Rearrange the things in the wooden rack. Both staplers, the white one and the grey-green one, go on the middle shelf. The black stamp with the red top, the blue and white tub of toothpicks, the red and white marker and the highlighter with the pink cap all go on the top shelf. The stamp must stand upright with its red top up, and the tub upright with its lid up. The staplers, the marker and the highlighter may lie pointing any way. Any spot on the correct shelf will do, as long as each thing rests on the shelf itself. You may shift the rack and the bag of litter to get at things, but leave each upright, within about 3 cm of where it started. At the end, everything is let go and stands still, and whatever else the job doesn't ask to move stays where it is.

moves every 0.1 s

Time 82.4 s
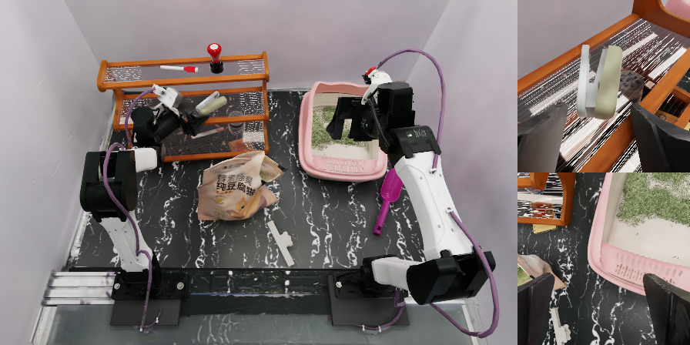C560 R556671382473558577596523516087 L450698420568500573573497432062

L478483468498494497490
L486482468494490494490
L496487467486486486481
L499493469480482479481
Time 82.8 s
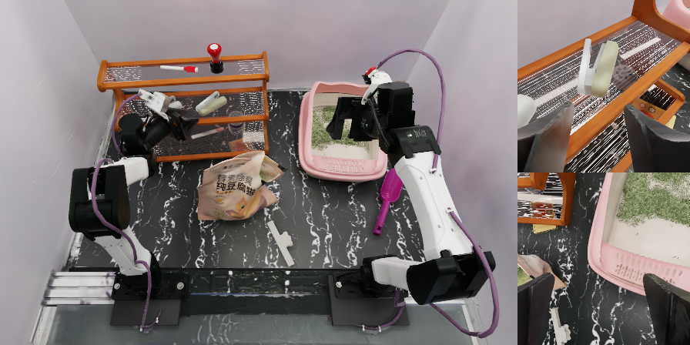C560 R556671382473558577596523516087 L446692411563500578578490438045

L500503473475478471481
L500510476473477465483
L497515483474476462489
L494515489477475460494
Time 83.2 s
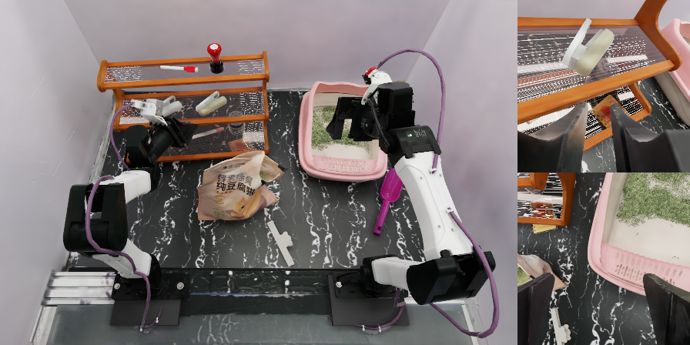C560 R556671382473558577596523516087 L447696405548505588579454459024

L493523496478473459500
L493530499478472459500
L492529503482471458500
L489531505483470457500
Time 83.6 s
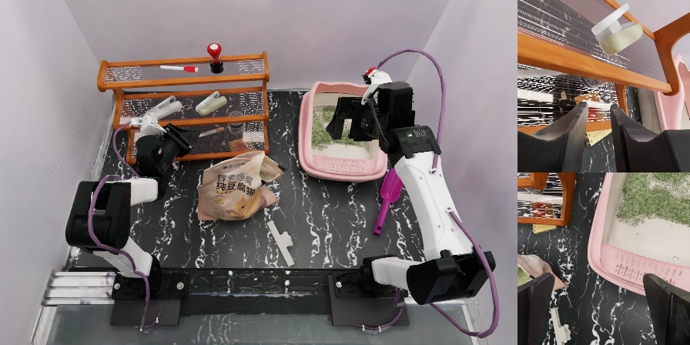C560 R556671382473558577596523516087 L447707404530514594563423492024

L488531506486469457500
L487527508489468458500
L488521517492468459500
L488518524494468460500
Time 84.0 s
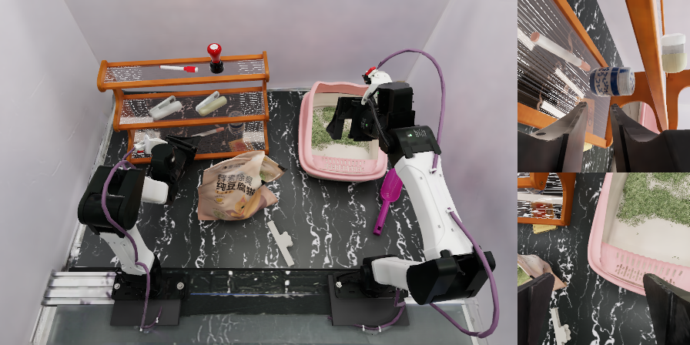C560 R556671382473558577596523516087 L447720405510525596530407521024

L491519528495470467500
L494517533497474473500
L499505531501482481500
L501498527503489487500
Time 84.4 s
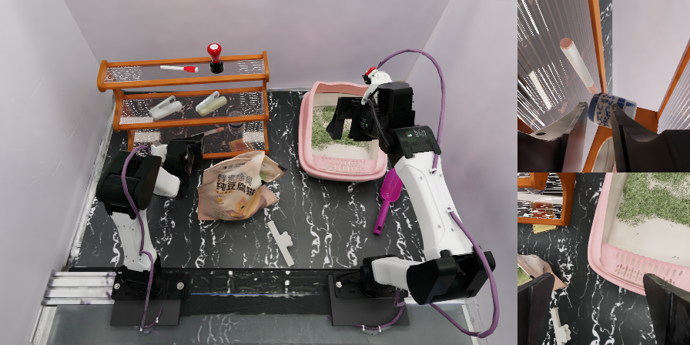C560 R556671382473558577596523516087 L448728413498531595504405531024

L499493517503493493500
L499490510503495496500
L498493504502496498500
L498496501501497499500
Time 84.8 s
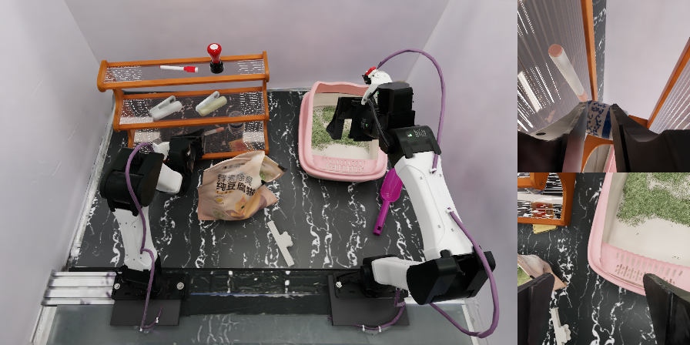C560 R556671382473558577596523516087 L448727417496530595497404529024

L498496501502497500500
L498496501
L498496501
L499496501
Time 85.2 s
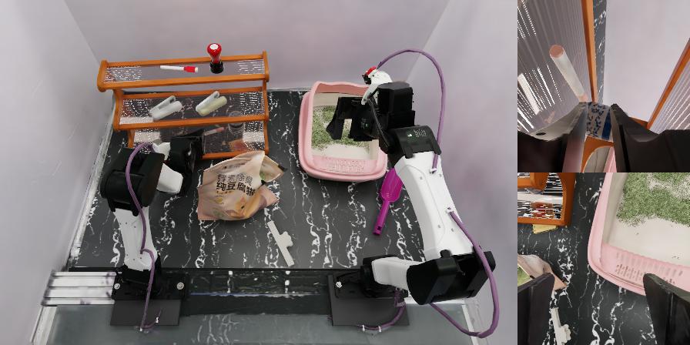C560 R556671382473558577596523516087 L448727417495529595497404529024

L499496501
L499496501
L500496501
L500497500
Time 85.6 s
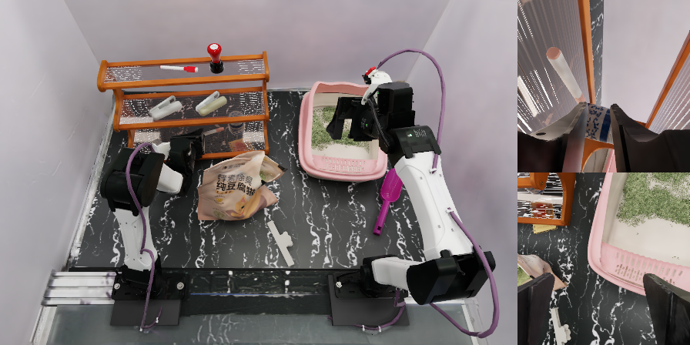C560 R556671382473558577596523516087 L448726417493528596496404528024

L500499500
hold
hold
hold
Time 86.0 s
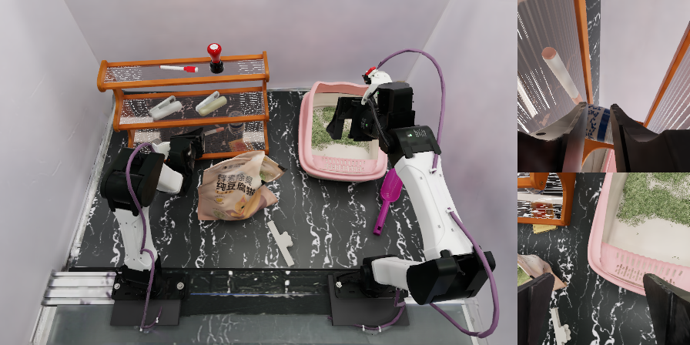C560 R556671382473558577596523516087 L448726417493527596496404527024

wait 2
L501512508494499501500
L501522518490498502500
L504527531487497502500
L507529538485496502500
L507523531488497502500
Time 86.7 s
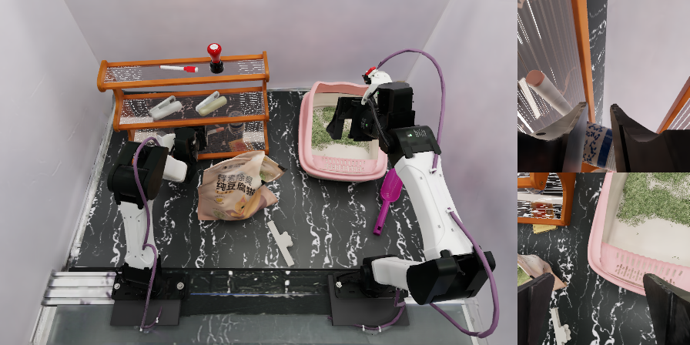C560 R556671382473558577596523516087 L450729428491533594496405532023

L508516523492498501500
L504517510494499501500
L501518506496499501500
L498513504498499500500
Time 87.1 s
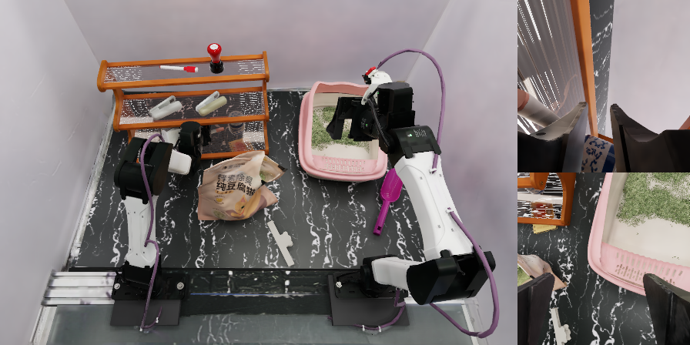C560 R556671382473558577596523516087 L451732432491536593496407535023

L496505504500498500500
L499493494502498500500
L502487483502497500500
L505488474502497500500
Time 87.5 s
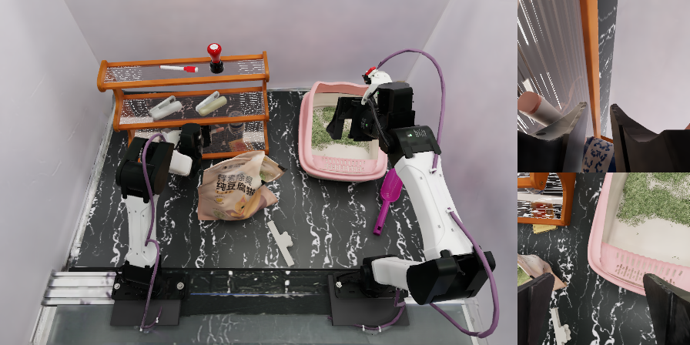C560 R556671382473558577596523516087 L451733432490535593496406535023

L508488467
L509491467499499500500
L507494469497500500500
L503499470491500500500
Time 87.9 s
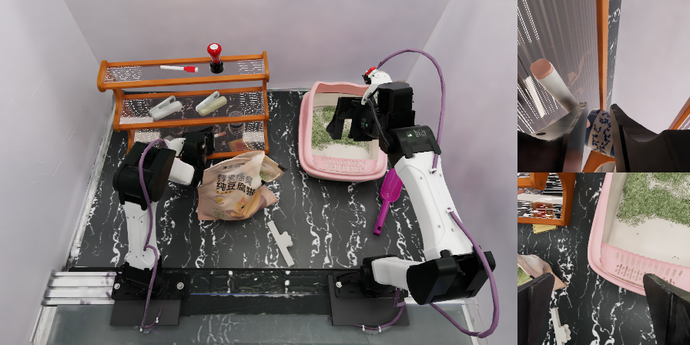C560 R556671382473558577596523516087 L455732423491536593496407535023

L501504469485501500500
L493508468477499496500
L487512466470498492500
L484516458464495490500
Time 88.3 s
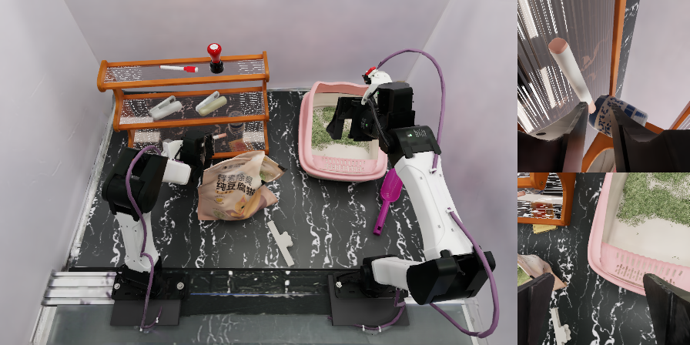C560 R556671382473558577596523516087 L455731415493551586493414550023

L483517453460492489500
L485507461463491490500
L489499468468491490500
L493498487478493494500
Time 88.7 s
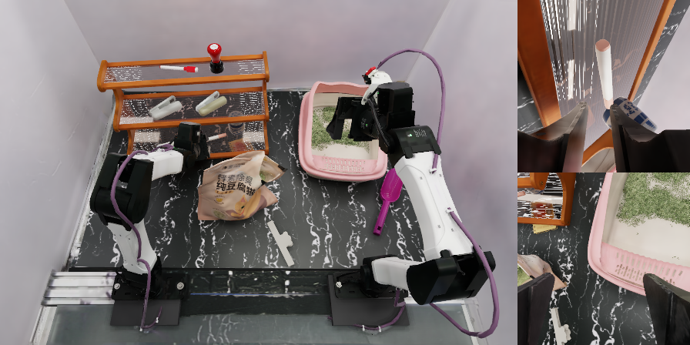C560 R556671382473558577596523516087 L452731409493571570483430570023

L496500500486495497500
L497503500491497499500
L496509497493498500500
L495513491492499500500
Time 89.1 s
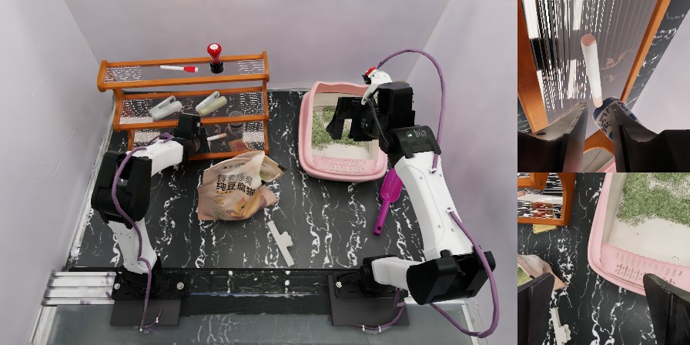C560 R556671382473558577596523516087 L452728412492575565478435573023

L495511490493499500500
L495510491494499500500
L495509492494499500500
L496508493495499500500
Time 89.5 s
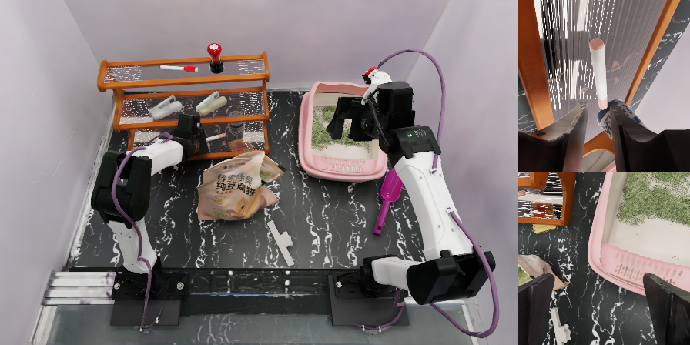C560 R556671382473558577596523516087 L452729410492577563478437574023

L497506495496499500500
L499503497
hold
hold
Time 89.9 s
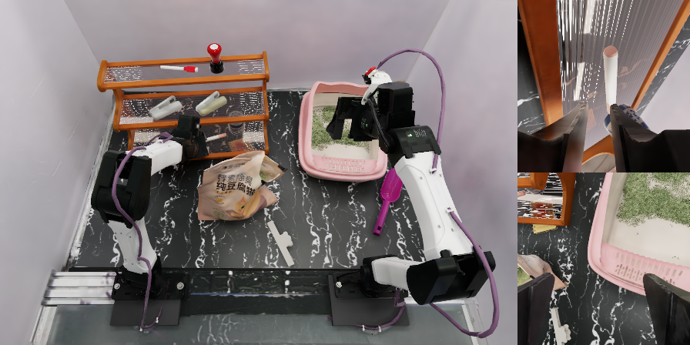C560 R556671382473558577596523516087 L451731409492580560477440577023

L500498502
L501498503
L501498502
L501497503
L500498502
L500498502
hold
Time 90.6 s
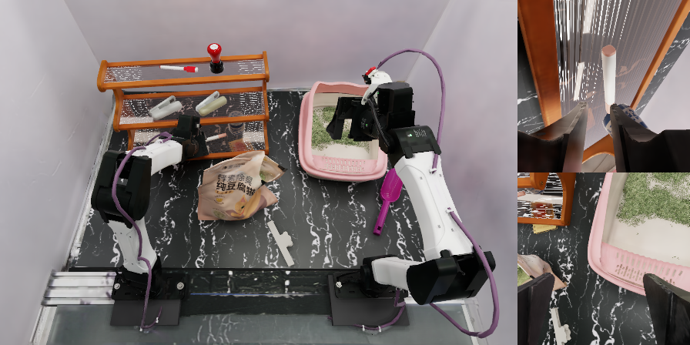C560 R556671382473558577596523516087 L451731409492580560477440577023

hold
L492507492492497501500
L484514483483494501500
L483516490482494501500
L484517497484495501500
